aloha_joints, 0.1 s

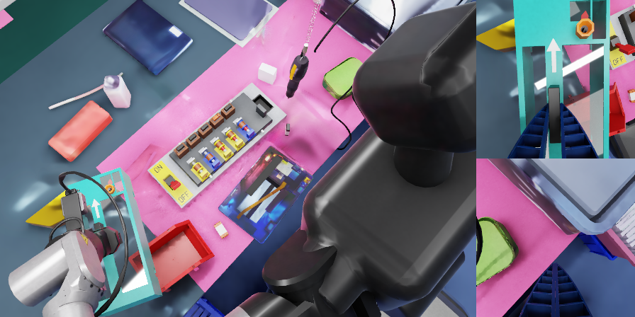R joints -27 -102 91 -129 -3 45 48, 152 -485 89, 27 -31 -91, -71 -70 3, 0. L joints -42 98 -57 -98 -77 -48 -73, 381 409 204, 26 -18 -95, -45 -89 4, 14. Camera 62 298 1150, 23 -24 -94, -73 -69 0
[-0.740, 1.703, -0.993, -1.702, -1.346, -0.839, -1.270, 0.14, -0.467, -1.789, 1.588, -2.249, -0.053, 0.787, 0.829, 0.00]

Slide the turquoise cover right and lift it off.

[-0.659, 1.734, -1.020, -1.570, -1.256, -0.763, -1.231, 0.00, -0.361, -1.712, 1.639, -2.231, 0.319, 0.895, 0.920, 0.00]
